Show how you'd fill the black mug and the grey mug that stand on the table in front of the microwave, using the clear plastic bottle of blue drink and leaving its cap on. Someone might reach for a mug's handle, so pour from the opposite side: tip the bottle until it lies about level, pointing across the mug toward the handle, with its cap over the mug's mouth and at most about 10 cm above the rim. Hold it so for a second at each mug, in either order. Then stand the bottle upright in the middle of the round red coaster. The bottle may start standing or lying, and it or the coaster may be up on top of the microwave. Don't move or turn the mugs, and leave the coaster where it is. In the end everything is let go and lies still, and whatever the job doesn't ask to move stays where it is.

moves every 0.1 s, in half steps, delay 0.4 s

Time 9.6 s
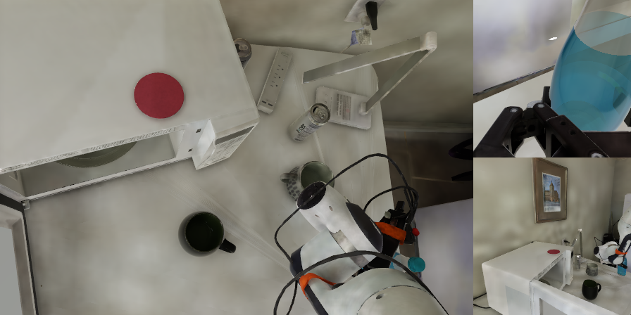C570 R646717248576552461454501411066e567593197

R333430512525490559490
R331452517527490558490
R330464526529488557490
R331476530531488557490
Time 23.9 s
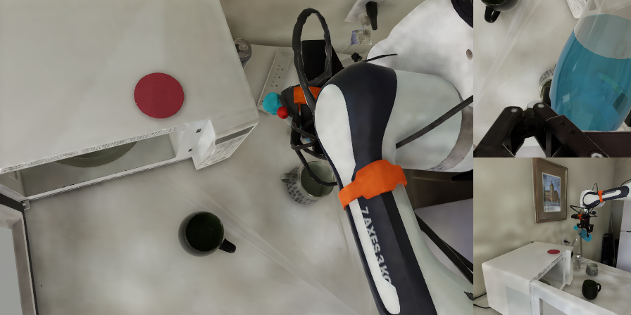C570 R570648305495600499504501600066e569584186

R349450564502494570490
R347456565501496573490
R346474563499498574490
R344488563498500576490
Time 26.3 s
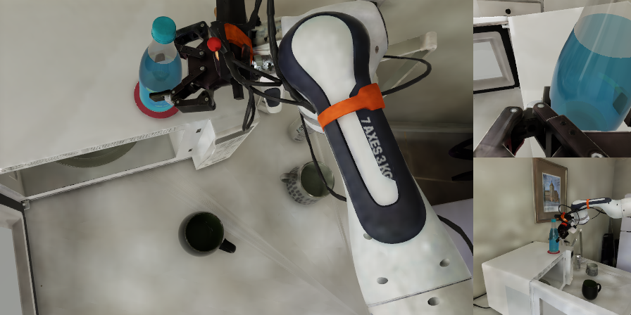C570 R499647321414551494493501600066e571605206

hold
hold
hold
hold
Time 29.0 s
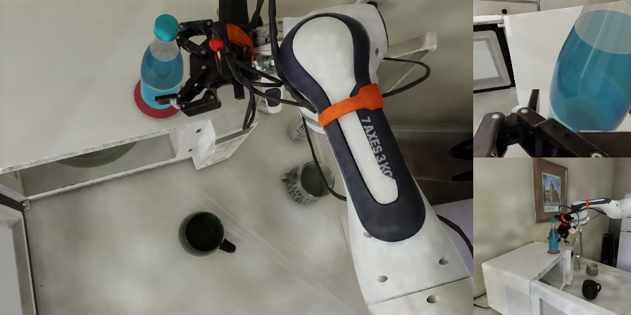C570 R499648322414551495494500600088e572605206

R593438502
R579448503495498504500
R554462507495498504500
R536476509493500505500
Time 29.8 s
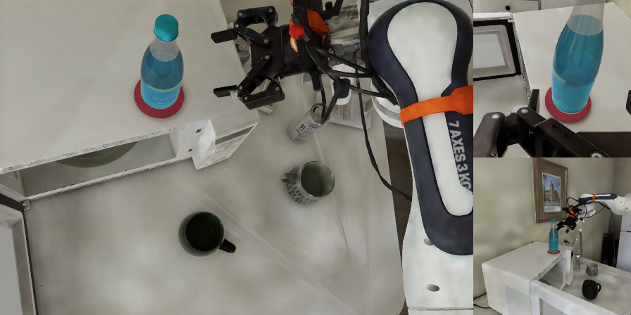C570 R521634322415553496493498600088e576606206

R500496504495500504500
R500496504495500504500
R501496504
R502496506
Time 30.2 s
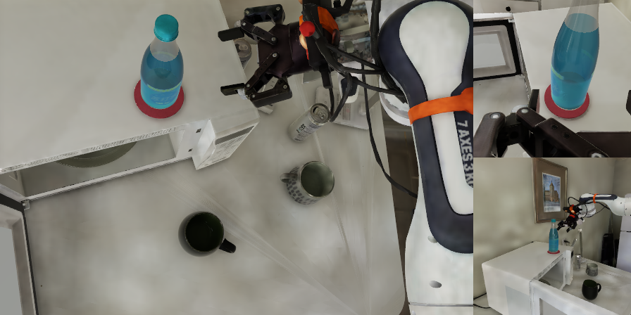C570 R523634323415552496494498600088e577608207

R501494504
R501494502
R500496500
hold
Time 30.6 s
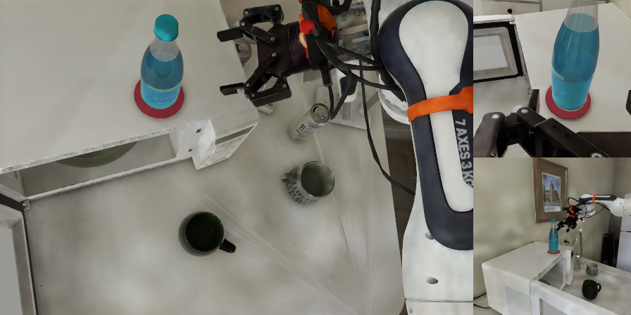C570 R523634323414551494493500600088e577609208

hold
hold
hold
hold
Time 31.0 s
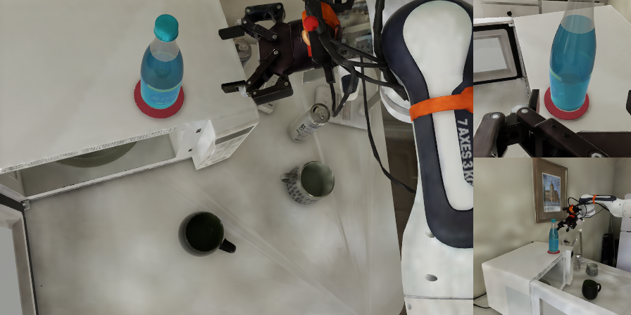C570 R523633323414550494494500600088e577611209

hold
hold
hold
hold
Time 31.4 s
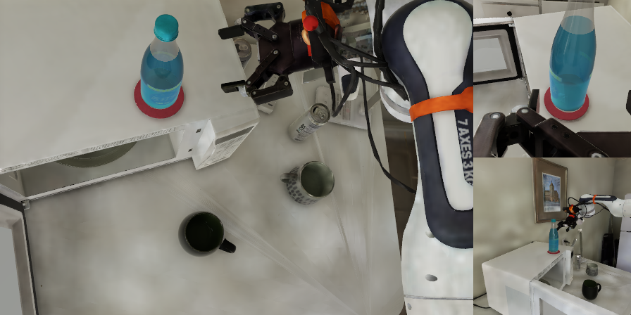C570 R523633323414550494494500600088e577611209

hold
hold
hold
hold
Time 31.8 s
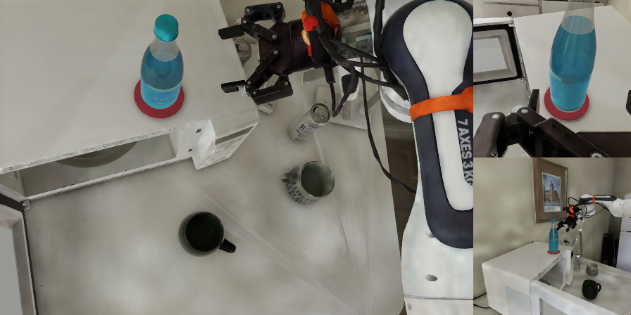C570 R523633323414550494494500600088e577611209

hold
hold
hold
hold
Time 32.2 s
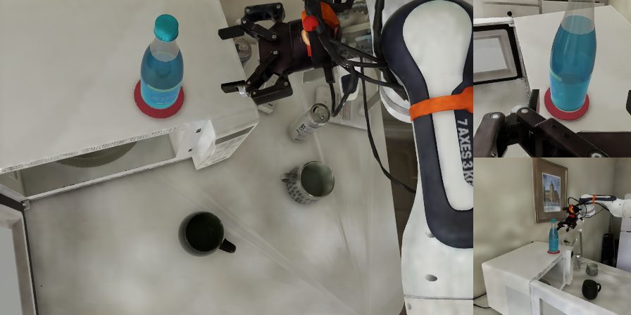C570 R523633323414550494494500600088e577611209

done
